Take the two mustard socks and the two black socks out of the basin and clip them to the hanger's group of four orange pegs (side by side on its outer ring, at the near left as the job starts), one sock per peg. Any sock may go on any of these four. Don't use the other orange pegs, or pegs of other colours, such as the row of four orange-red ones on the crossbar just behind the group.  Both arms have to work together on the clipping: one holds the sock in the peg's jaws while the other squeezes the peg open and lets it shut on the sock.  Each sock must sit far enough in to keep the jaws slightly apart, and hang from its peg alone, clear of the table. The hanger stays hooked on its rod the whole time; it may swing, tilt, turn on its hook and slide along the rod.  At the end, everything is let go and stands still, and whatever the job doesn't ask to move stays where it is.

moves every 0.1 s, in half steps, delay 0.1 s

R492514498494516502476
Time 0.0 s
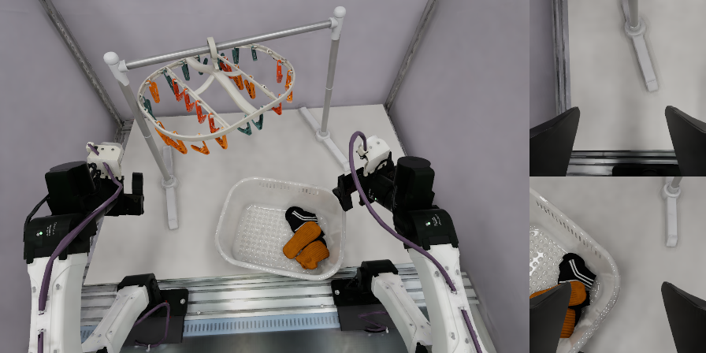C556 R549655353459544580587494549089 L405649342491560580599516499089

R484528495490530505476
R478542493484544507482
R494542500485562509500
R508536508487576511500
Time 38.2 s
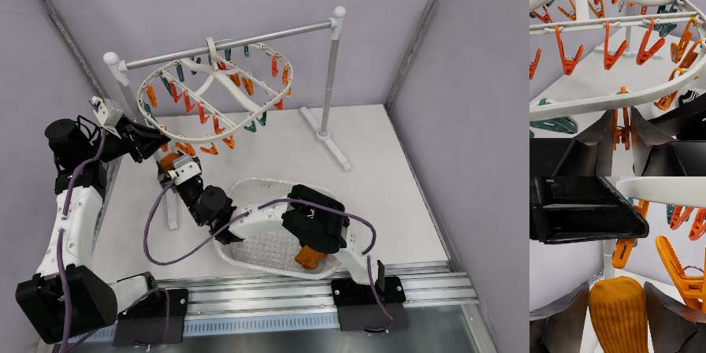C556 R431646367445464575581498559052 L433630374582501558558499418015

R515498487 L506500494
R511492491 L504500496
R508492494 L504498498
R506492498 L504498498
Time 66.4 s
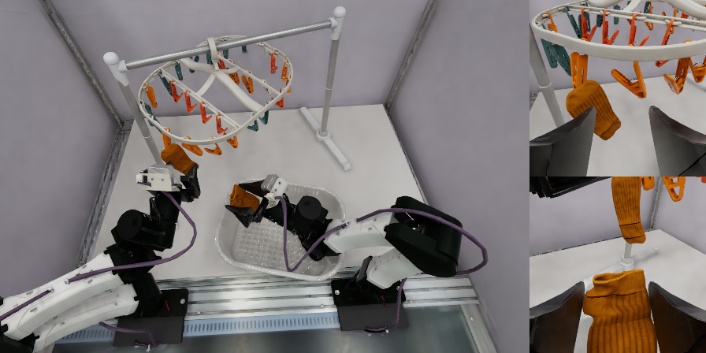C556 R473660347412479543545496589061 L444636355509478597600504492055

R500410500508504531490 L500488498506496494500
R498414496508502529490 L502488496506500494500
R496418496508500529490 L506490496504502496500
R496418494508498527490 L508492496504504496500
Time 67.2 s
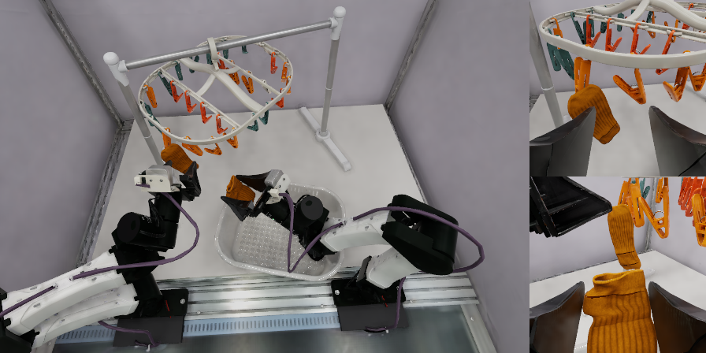C556 R472650347416466544547499588061 L444634355506475597600501494055

R502496500
hold
hold
R500504502
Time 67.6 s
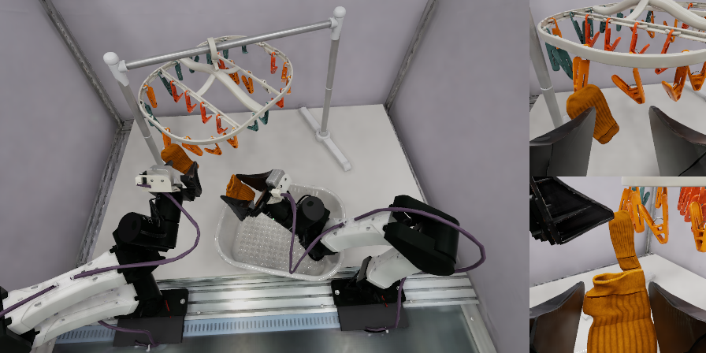C556 R473648347417465543547499589061 L444635355507475597600501493055

R500504502
R500504502
R500504502
R498506500
R498506500
R498506500
R500506500
R500504500
hold
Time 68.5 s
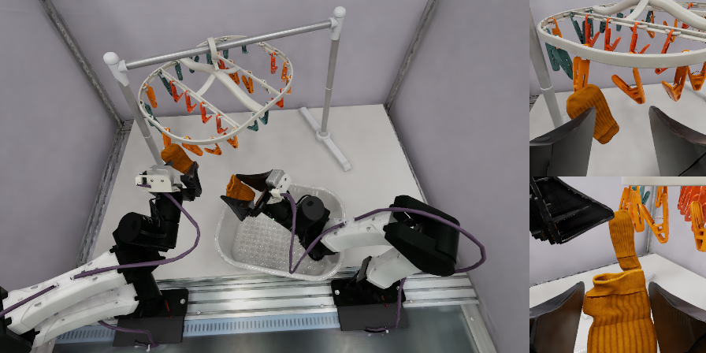C556 R473649347417465543547499589061 L444635355507475597600501493055

hold
hold
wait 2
L500502506500508502500
L499502512500516502500
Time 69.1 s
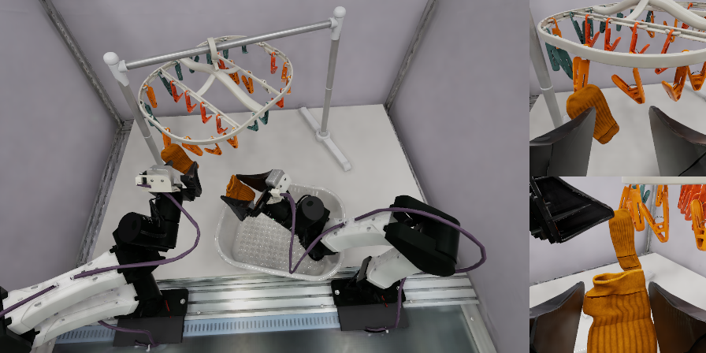C556 R473649347417466543546499589061 L444635355507475597600502493055

L499504516500524500500
L499502518498528498500
L509504517498534496500
L515504515496536498500
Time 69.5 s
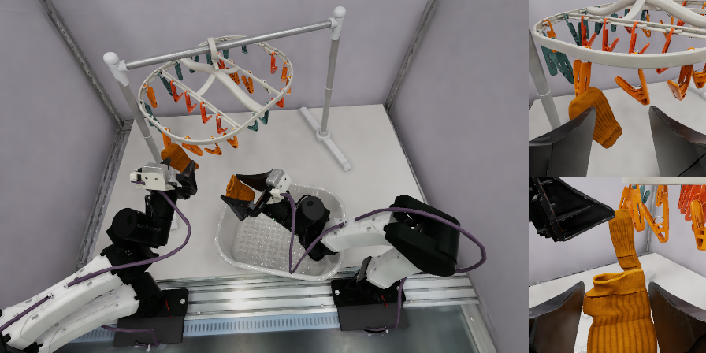C556 R473649347417466543546499589061 L442635357514475596599503486055

L523498525498530496500
L526488530498522496500
L527480526500516494500
L521466525504510492500
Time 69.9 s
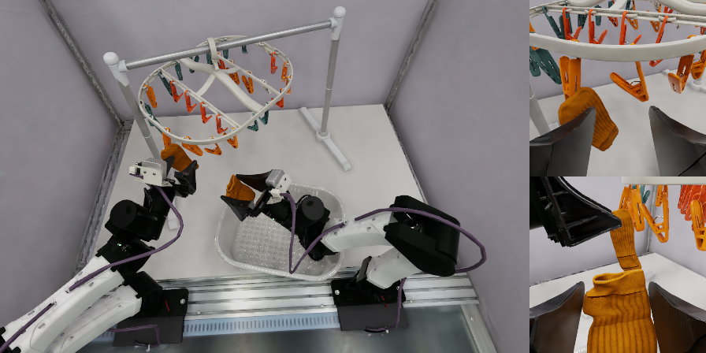C556 R473649347417466543546499589061 L444639361526480594597505474055

L509446523509504486500
L501434524513500485500
L495430518515498483500
L491430516517498483500
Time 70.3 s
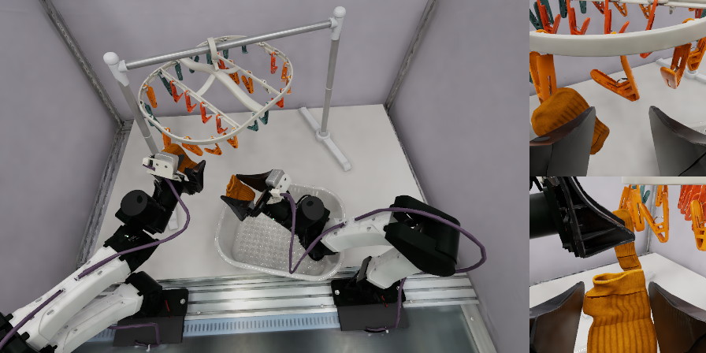C556 R473649347417466543546499589061 L447642365530485594595506470055

L491432514515498485500
L491432518515496485500
L493430518517496485500
L493434516517496485500
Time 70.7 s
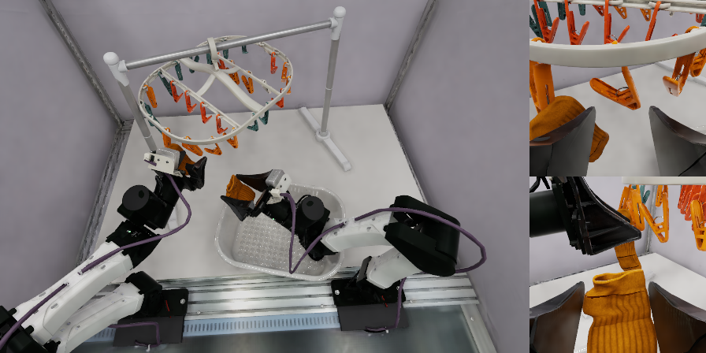C556 R473649347417466543546499589061 L448642367531485594595505470055

L491436514515496485500
L487434509515496485500
L488432505515496485500
L486436503515496485500
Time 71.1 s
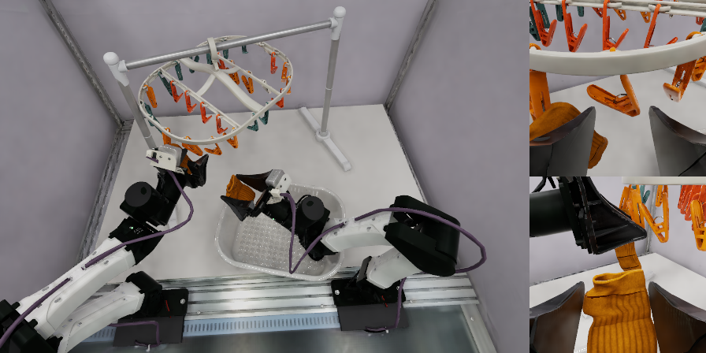C556 R473649347417466543546499589061 L449641369531485594595505470055

L488438503515496487500
L488440503515496487500
L488444503515496489500
L492464502509496490500
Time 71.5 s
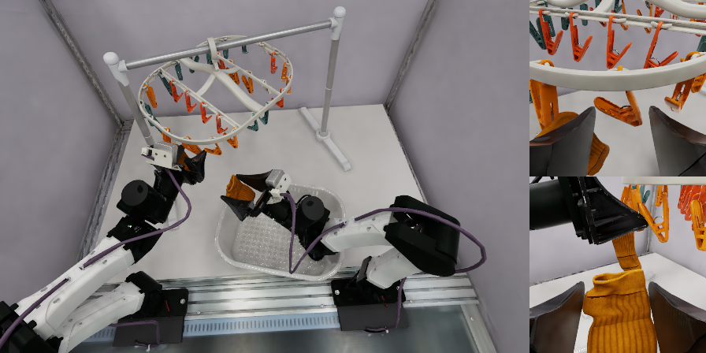C556 R473649347417466543546499589061 L448637369530480593595503470055

L496486502504498496500
hold
L498508502
L498508502
